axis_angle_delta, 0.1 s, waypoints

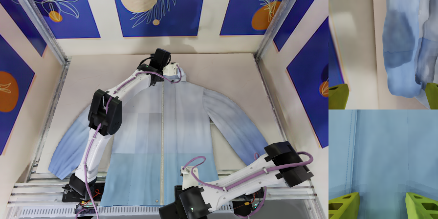R -14 -90 78, 35 -1 -94, 0 -100 1, 45. L 575 19 122, 79 -1 -61, -61 0 -79, 78. Camera -116 -7 857, 51 0 -86, -2 -100 -1

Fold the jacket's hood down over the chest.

right position: 0.0 0.0 -0.1; rotation: 0.26 -0.34 -0.90 0.8; gripper: 3.4
left position: 1.7 0.5 -0.9; rotation: 0.82 0.43 -0.39 1.1; gripper: 7.8
